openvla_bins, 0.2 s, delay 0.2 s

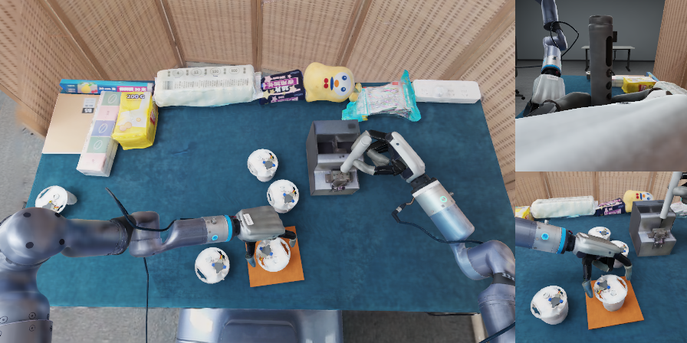R 217 -35 647, -100 -1 -2, 0 -94 35, 19, tips 1 98 119, -11 116 144, -13 82 82, -29 80 72, -47 77 73. L 38 199 729, 29 82 50, 90 -42 15, 94, tips -2 66 146, 10 153 154, 20 77 85, 31 83 75, 48 83 70. Camera 829, -1 -35 -94

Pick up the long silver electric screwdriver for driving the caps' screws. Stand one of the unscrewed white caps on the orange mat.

128 128 128 128 128 128 0 128 128 128 128 128 128 128 128 128 128 128 128 128 128 128 129 128 130 127 139 154 255 128 128 128 128 128 128 128 128 128 128 128 128 128 128 128
